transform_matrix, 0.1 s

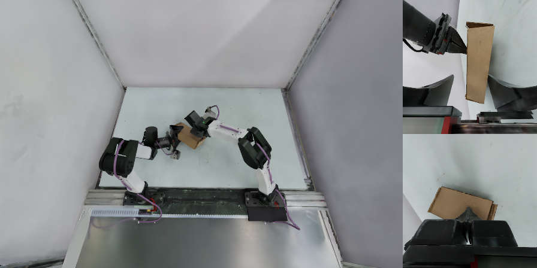R 355 50 79, 58 9 -81, -39 -84 -38, 0. L 336 132 87, 37 -88 -28, -31 17 -93, 88. Camera -179 2 985, 50 2 -87, 1 -100 -1
right matrix: 0.717 -0.394 0.575 0.355 -0.537 -0.839 0.094 0.050 0.446 -0.376 -0.812 0.079; gripper: 0.000
left matrix: -0.872 -0.314 0.375 0.336 -0.439 0.168 -0.882 0.132 0.214 -0.934 -0.285 0.087; gripper: 0.088

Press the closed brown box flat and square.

right matrix: 0.708 -0.378 0.596 0.344 -0.544 -0.830 0.120 0.060 0.450 -0.409 -0.794 0.094
left matrix: -0.826 -0.436 0.356 0.331 -0.471 0.189 -0.862 0.137 0.309 -0.880 -0.362 0.056
